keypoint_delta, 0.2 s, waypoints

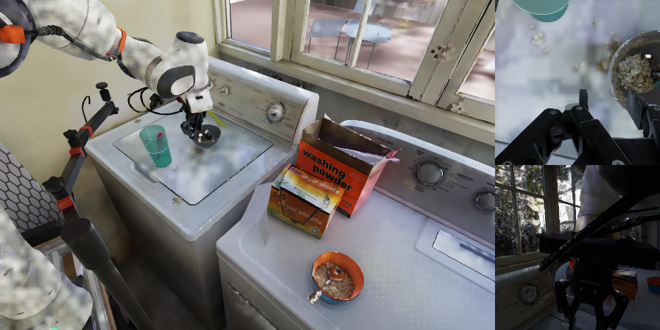R -179 545 780, -12 97 21, 37 -15 92, 40. Camera 685, 0 67 74, 100 0 0

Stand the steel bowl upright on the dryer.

R504507516505500507503500498
